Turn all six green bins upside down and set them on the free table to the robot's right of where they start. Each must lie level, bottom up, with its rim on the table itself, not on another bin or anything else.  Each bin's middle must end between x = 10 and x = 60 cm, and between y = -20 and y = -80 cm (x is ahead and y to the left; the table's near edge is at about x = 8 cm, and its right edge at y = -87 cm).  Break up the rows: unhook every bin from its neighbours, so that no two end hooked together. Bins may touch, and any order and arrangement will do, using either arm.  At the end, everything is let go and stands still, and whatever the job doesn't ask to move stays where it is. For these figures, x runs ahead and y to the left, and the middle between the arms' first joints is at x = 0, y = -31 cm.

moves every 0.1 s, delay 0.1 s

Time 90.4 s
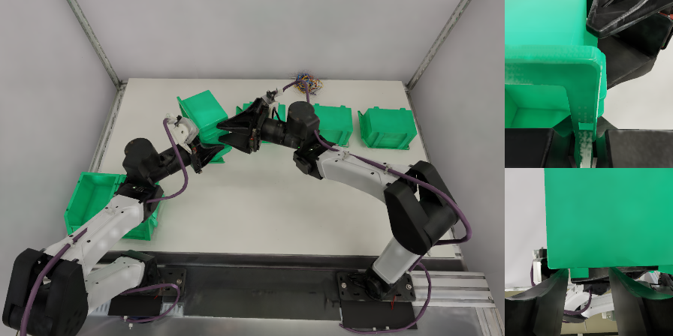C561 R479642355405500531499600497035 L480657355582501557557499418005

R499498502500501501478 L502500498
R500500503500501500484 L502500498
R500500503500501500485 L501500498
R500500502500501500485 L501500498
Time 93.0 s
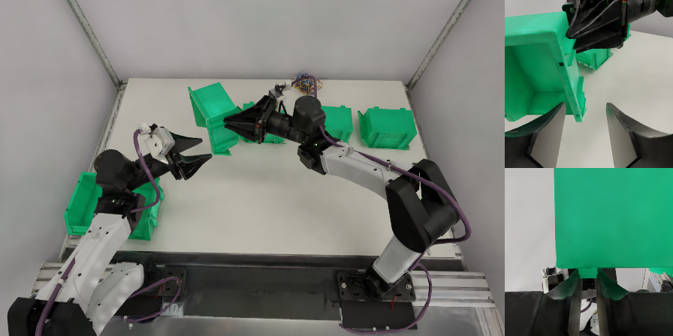C561 R485642363408499538498600497016 L470648346585494553553511416046

R551519481505496479490 L470548492471485507500
R567522476508497471490 L466555494463477511500
R577525475509498467490 L458555495460470516500
R581535474508499463490 L449556496457464520500
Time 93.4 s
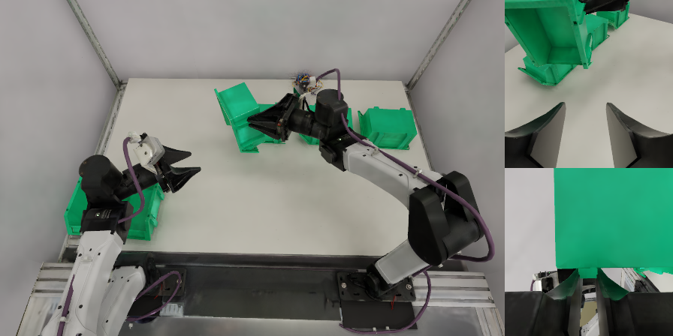C561 R501645365412514546516599501016 L464652340582506557557503418046

R581547472505498460490 L444565492454461523500
R580553472502498459490 L441571487451460525500
R581552473502499459490 L438572482451459527500
R581546474503500460490 L437569477452460528500
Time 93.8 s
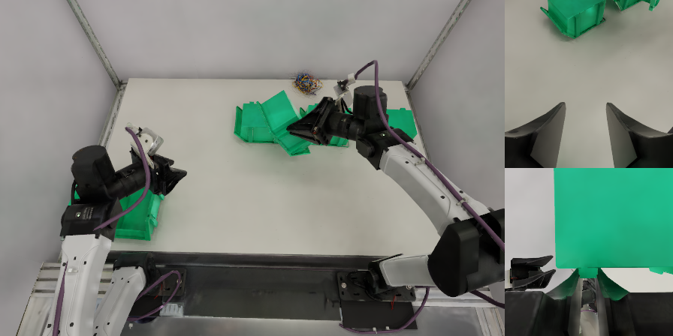C561 R527655364428541556552586504016 L453659339560537571578492438046

R581538476506500461490 L437563473453461530500
R581534477507500461490 L435557471455462530500
R581535478506500461490 L435551470457462530500
R581539478504501461490 L440543470462465528500
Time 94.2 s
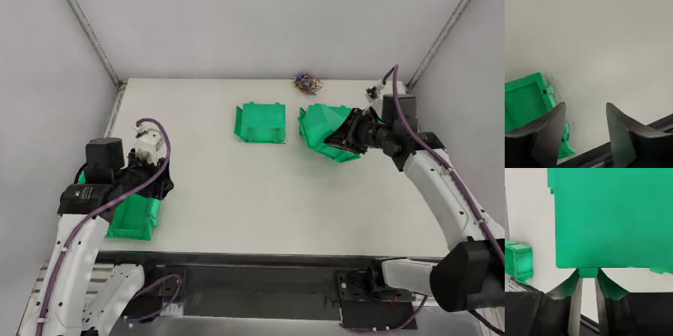C561 R553664362454561565581559503016 L441672335530572562593492465046

R580541480504501462490 L447535470468469526500
R577538482504501463490 L459522474477477521500
R574534486505501465490 L467513479484482516500
R558530493507499471490 L474508483489487513500
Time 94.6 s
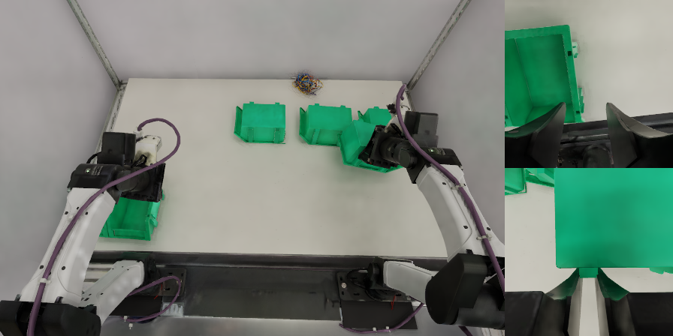C561 R579676357485572568597524495016 L432681331505589545599501486046

R545528499508497476490 L479506486491490511500
R524532502507495485490 L481506487491491510500
R511536505507494491490 L482506487491492509500
R502537507507494496490 L483506488492493509500
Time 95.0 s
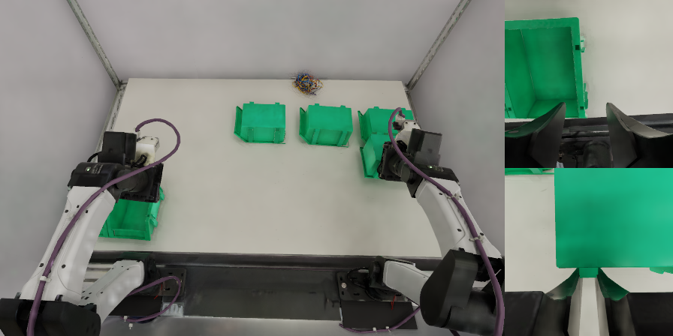C561 R593688354504572569600501493016 L430681330501590543599504489046

R499537508506495499490 L484506489493494508500
R497526508506495501490 L487504491495495507500
R497515509507495501490 L490502494497496505500
R496509506505495502490 L493501497499497503500
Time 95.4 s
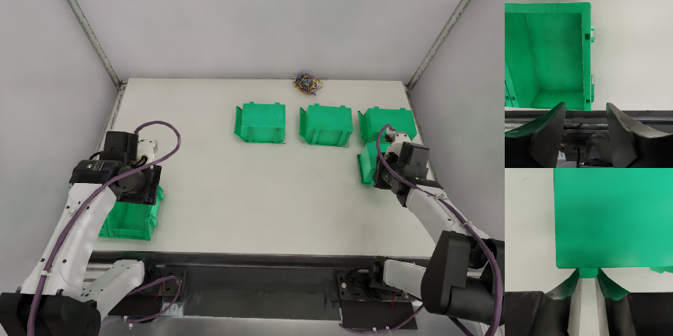C561 R595700355506571571600498494016 L427683328495593537599508493046

R494509502503495502490 L496500500
R493509500502495502490
R493509497501495503490
R492508496500495503490
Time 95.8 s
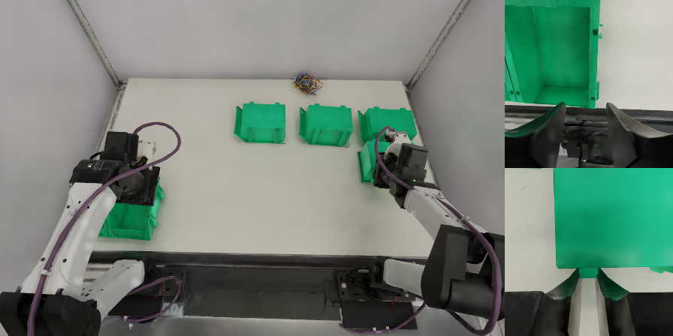C561 R595701357506568573600497494016 L426683327492593536599511495046

R492507496500495503490
R492507495499495503537
R492506495499495503537
R492503491499495503532
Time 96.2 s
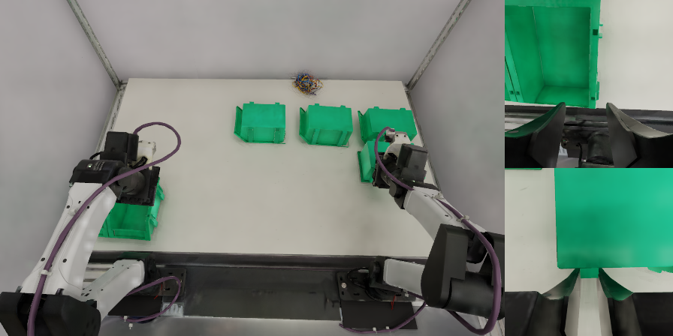C561 R595701357507567574600497494034 L426683327492593536599511495046

R492500487499496503500
R492485479499496503500
R492470473499496503500
R492453471498496504500
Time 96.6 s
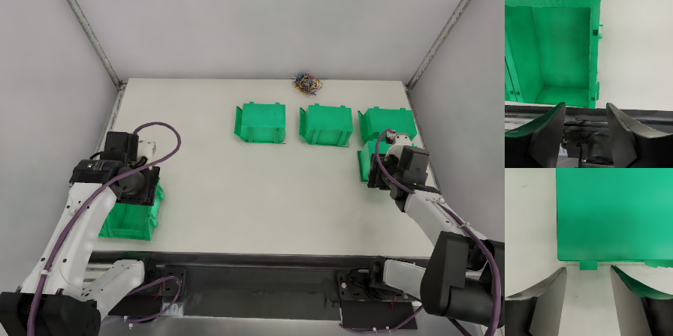C561 R596698355507566575600496494051 L426683327492593536599511495046

R491442474496496504500
R490449482495496504500
R488464484492496505500
R488491482490496506500
